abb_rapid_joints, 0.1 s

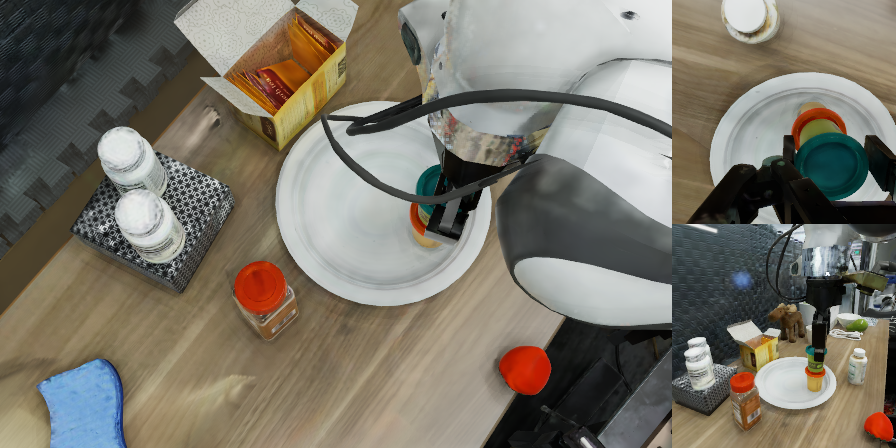R joints 9 -7 5 -138 0 130 -11, 462 111 109, -1 0 -100, -42 91 0, 50. Camera 361 354 736, 23 -23 -95, -69 -72 0
MoveAbsJ [9.3,-7.3,4.6,-137.5,-0.3,130.3,-10.6], vmax, fine, tool0;
g_MoveTo 50.2;

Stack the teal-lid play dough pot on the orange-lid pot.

MoveAbsJ [9.2,-7.6,4.5,-137.9,-0.3,130.6,-10.7], vmax, fine, tool0;
g_MoveTo 10.2;
